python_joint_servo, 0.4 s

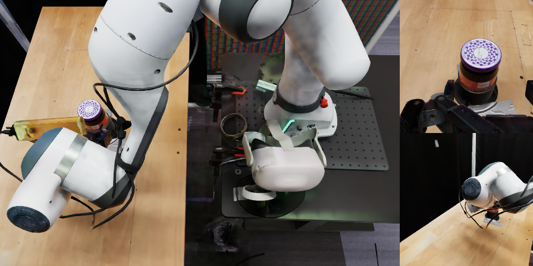R joints 22 34 14 -99 -54 94 -39, 560 156 154, 12 -81 -58, -99 -15 0, 87. Camera 232 507 860, 4 -45 -89, -100 -7 0
arm.servo_j([0.389, 0.597, 0.248, -1.735, -0.944, 1.644, -0.674])
arm.gripper.move(0.087)

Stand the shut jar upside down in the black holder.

arm.servo_j([0.389, 0.607, 0.249, -1.716, -0.949, 1.627, -0.684])
